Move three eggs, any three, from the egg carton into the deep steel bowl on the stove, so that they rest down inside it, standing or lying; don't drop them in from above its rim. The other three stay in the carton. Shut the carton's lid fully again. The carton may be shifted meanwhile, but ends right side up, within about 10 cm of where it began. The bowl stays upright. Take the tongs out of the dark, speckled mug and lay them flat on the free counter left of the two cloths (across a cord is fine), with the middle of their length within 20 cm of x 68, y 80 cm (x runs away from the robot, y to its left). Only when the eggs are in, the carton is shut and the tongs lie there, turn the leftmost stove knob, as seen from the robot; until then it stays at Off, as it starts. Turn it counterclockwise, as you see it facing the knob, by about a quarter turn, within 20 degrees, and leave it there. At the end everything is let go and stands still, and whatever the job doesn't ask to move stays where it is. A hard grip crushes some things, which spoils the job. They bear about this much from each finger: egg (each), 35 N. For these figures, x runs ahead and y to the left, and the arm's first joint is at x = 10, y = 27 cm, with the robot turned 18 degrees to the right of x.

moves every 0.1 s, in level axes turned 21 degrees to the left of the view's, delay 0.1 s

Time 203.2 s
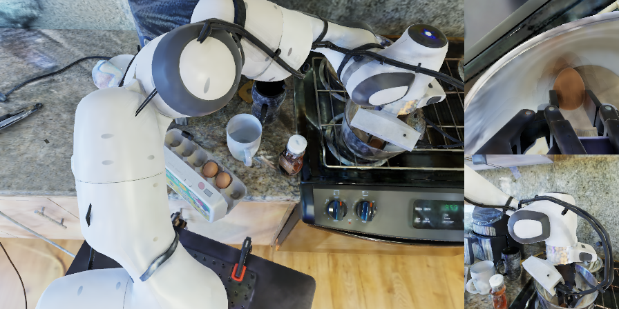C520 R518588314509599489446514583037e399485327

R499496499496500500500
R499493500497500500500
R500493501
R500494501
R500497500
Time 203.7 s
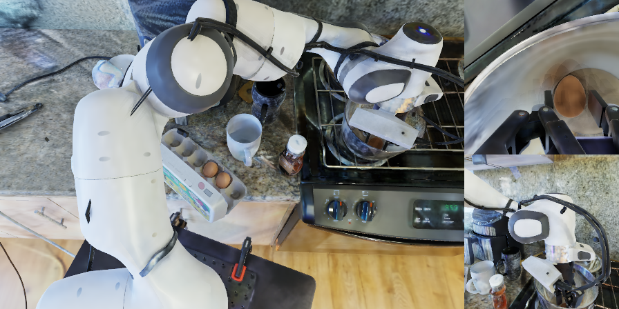C520 R517588314509598485446517582042e398488329

hold
hold
hold
hold
hold
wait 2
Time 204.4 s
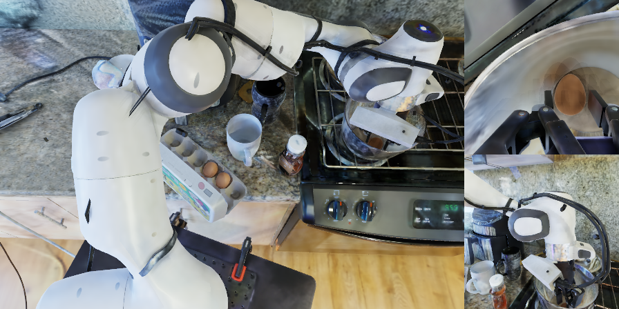C520 R517588314509598485446518582042e398488329

R499489502
R497476504
R496459507
R493446509e483482499
R488428513e477475497
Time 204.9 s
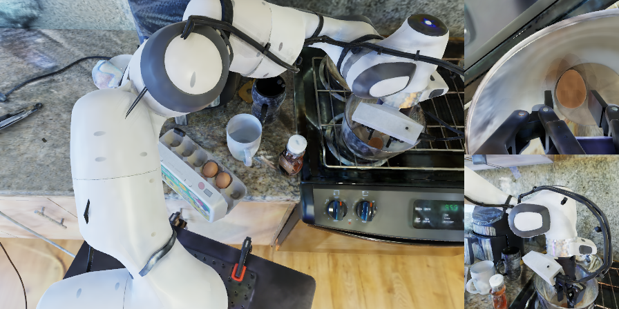C520 R518582314509598485447518583042e396486329

R485416514
R465420517500500501500
R445429518501501502500
R422455516503502503500
R405480514504502504500
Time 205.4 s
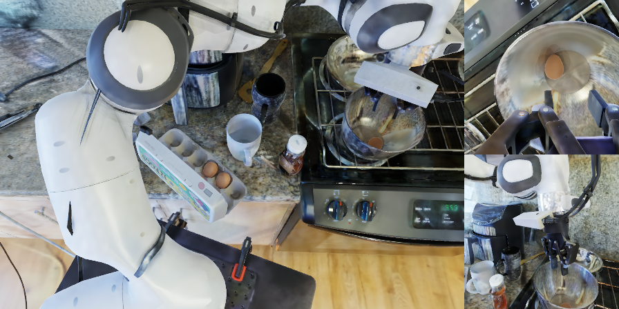C520 R511555321510598486447517583042e384478329

R395500510504502505500
R391511507504503505500
R392514506503503504500
R394515506503503504500
R397515508504503503500
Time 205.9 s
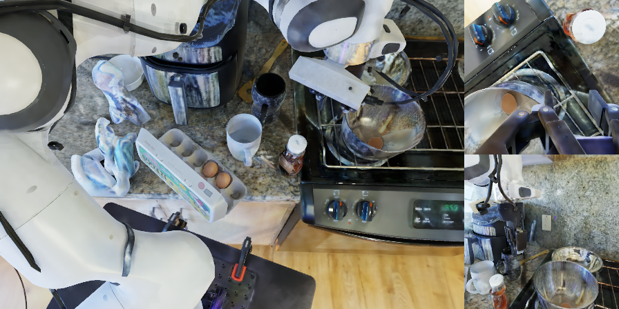C520 R476551329506599491450511586042e354469326

R399515509504503503500e412499466
R401515509503504502500e412508463
R402515509503504501500
R404519509503504501500
R406522508502504500500
